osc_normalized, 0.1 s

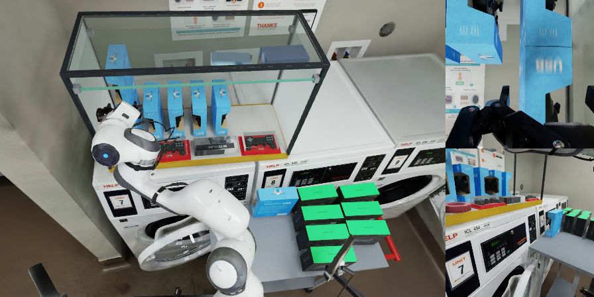R 732 263 280, 91 10 -39, -12 99 -2, 85. Camera 4 -12 1028, 58 -8 -81, -5 -100 7

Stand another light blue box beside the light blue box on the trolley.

[0.024, 0.002, -0.008, 0.000, -0.001, -0.012, -0.93]
